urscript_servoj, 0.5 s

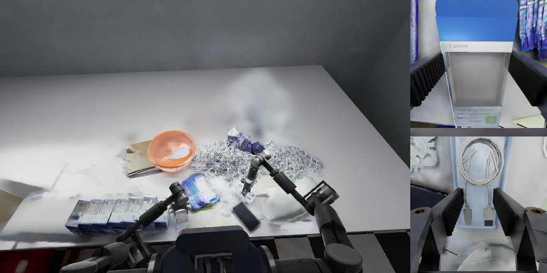R joints -39 68 42 -74 48 99 -11, 525 -272 46, 0 0 -100, 72 -69 0, 39. L joints -113 -95 146 -92 -17 108 -70, 434 146 9, 0 0 -100, 18 -98 0, 69. Camera -88 20 1280, 67 -3 -74, -6 -100 -1
servoj([-0.6863, 1.1923, 0.7330, -1.2868, 0.8385, 1.7366, -0.1991]) # right
rq_move(122) # right
servoj([-1.9738, -1.6588, 2.5478, -1.6105, -0.2964, 1.8920, -1.2271]) # left
rq_move(20) # left

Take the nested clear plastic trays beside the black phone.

servoj([-0.6864, 1.1924, 0.7317, -1.2865, 0.8385, 1.7359, -0.2075]) # right
rq_move(80) # right
rq_move(41) # left
